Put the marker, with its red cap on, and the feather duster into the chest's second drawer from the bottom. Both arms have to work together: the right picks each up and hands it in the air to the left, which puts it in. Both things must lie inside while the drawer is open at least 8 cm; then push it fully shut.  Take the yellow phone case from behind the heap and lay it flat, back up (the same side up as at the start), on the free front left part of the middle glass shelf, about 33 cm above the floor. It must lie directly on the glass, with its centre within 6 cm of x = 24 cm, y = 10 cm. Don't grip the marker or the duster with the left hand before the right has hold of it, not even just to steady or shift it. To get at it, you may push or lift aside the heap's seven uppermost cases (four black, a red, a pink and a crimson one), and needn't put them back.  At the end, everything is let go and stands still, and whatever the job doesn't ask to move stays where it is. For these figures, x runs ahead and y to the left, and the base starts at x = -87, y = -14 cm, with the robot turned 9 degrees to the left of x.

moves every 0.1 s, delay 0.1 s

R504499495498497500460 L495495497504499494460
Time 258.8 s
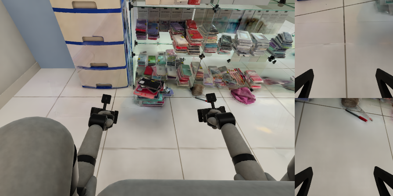C544 R590659382514567573598478502089e578605265 L446662379486568572598521499089e458607263

R509498490496495500460 L489489494508498488460
R514498484494492499466 L481485489511497482460
R514499481493491500487 L478485487512497479460
R516499478492490500500 L479483486513497478461
R518498477492490500500 L480483486514497478476
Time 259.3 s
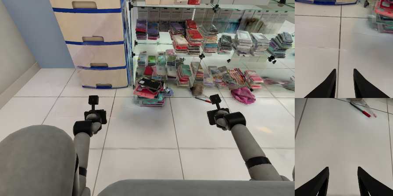C544 R594658376506573568596478515041e587603261 L440656376501558582600492504014e458609255

R521497477492490499500 L481481487514497478500
R521497476491489499500 L480482487514496478500
R520497476491489499500 L482480488514497478500
R521496476492489499500 L481480488514497478500
R520497476492489499500 L479481488514496478500
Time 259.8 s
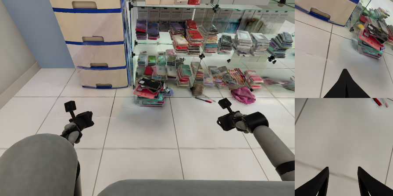C544 R603657365494582556591482536041e601595255 L431647369516534593588453502000e460612247

R520498476491489499500 L480483487514496477500
R518496477491489500500 L480484486513496477500
R518494478492489500500 L479484486513496477500
R519495478492488500500 L480484487513496477500
R518497477492488500500 L480483487513496477500
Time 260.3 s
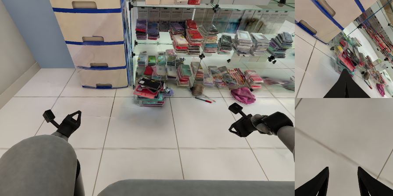C544 R613656353486590541583488555041e613584251 L421638363517504598563423492000e463612246

R518497478492489499500 L480479489514497477500
R520498478492490499500 L479479489514497477500
R517498480493491500500 L479481489513497478500
R516498482493492500500 L480481489513496479500
R512499485494493500500 L483484491511497482500
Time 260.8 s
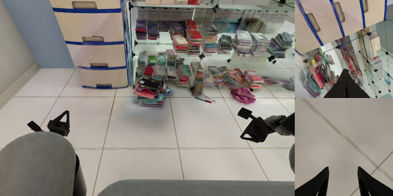C544 R620654343480595525571496570041e620574249 L411629356508477597529408475000e465612250

R510499487495495500500 L486487493509498485500
R506500492498497500500 L491492496505498492500
R503500497 L496495499502499498500
L499498500
L499498500
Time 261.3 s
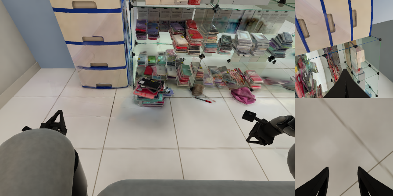C544 R624654339479596519567500575042e621570249 L407626354501467594514407467000e465611252

L498497500
L498497500
L498498500
L498498500
hold
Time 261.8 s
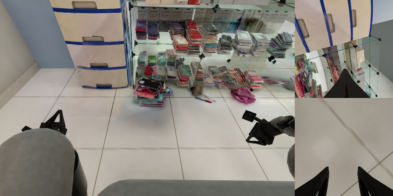C544 R624654339479596519567500575042e621571249 L407625354501467594514407467000e465612253

R500507500e500507501 L500507500e501507500
R500514500e500514501 L500514500e501514500
R500520500e500520501 L500520500e501520500
R499523500e500523500 L500523500e501522500
R499523500e500523500 L500523500e501523500
R499523500e500523500 L500523500e501523500
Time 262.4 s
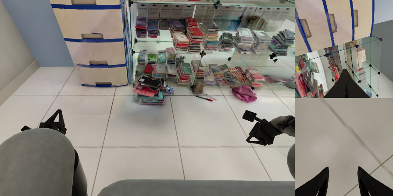C545 R619651339479596520568500573042e615568248 L402622357502467594514407467000e459609255

R499523500e500523500 L501524500e501523500
R499523500e500523500 L501523500e501523499
R499523500e500523500 L501523500e501522499
R499523500e500523501 L501523500e501522500
R499522500e500523501 L501523500e501522500
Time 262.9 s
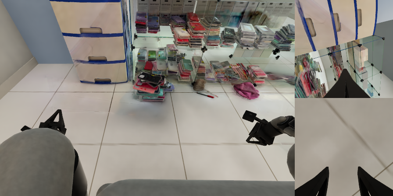C546 R622654338479596520568500574042e619571248 L405625356502466594514407467000e462612254

R500523500e500523501 L501524500e501523500
R499523500e500523501 L501524500e501523500
R499517501e500517501 L501518500e501517500
R499511500e500511501 L501511500e501511500
R500506500e500507500 L500506500e500506499
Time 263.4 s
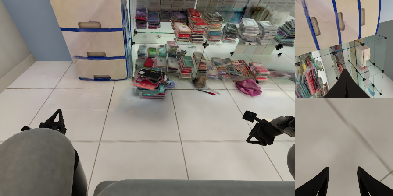C543 R626651343479596519567500574042e623568253 L409622359501466594514407466000e466609258

R499504501e500506500 L500506500e500506499
R500505501e500505501 L501507500e501507500
R500505500e500506501 L501507500e501507500
R500505500e500505501 L500505500e500505500
R499504500e500505501 L500506500e501505499
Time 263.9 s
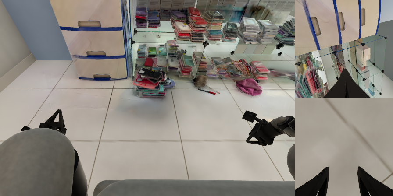C544 R622651340478596520567500574042e619568250 L405622356501466594514407466000e463608255

R500505500e500505501 L500506500e501506499
R500505500e501505501 L501506501e501507500
R500506501e500506501 L501506501e501507499
R499505501e500505501 L500506500e501506499
R499504501e500505501 L500506501e501506499
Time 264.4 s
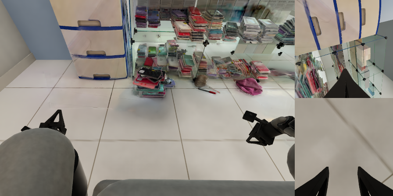C544 R622651340478596520567500574042e619567250 L405622356501466594514407466000e463608255

R500505500e501505500 L501506501e501507499
R500506500e500506500 L501507500e501507499
R498505500e500505500 L501505500e501505499
R498504500e500505500 L500505501e500505500
R499505500e500505500 L500506501e500506500
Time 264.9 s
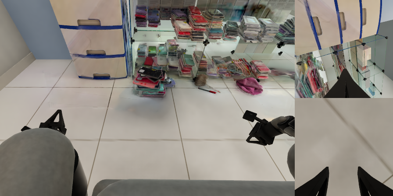C544 R621653340478596520568500573042e617570249 L404624357502466594514407466000e461610256

R499506500e501505500 L501506500e501507499
R499505499e500505500 L501505500e501506499
R499503500e500503500 L501504500e501504499
R499502500e500502500 L500503501e500503500
Re500502501 L500503501e500502500
